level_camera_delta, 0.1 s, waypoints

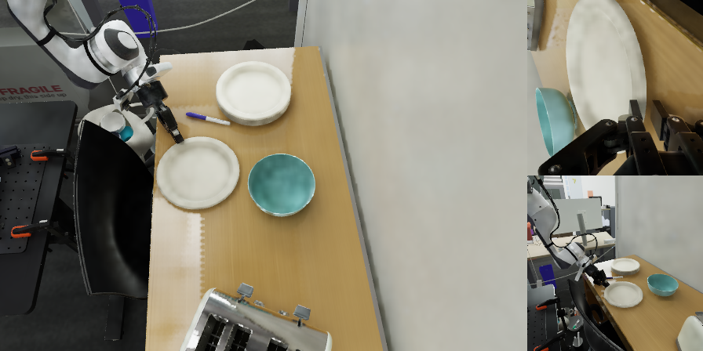R -237 909 586, 48 53 -69, -31 85 44, 18. Camera 930, 1 89 46, 100 -1 0

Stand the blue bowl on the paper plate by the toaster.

R484457516498501498499
